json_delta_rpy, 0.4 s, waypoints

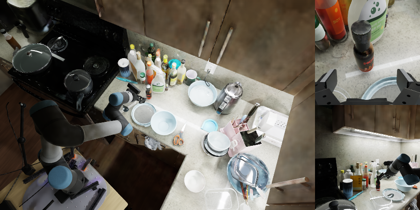R 700 39 156, 69 -1 -72, -3 -100 -2, 79. Camera 232 -497 1392, 35 29 -89, 65 -76 1

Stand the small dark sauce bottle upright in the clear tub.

{"arm": {"position": {"x": 6.1, "y": -7.9, "z": 1.0}, "rotation": {"roll": -1.2, "pitch": -1.1, "yaw": 5.0}, "grip": 0.94}}
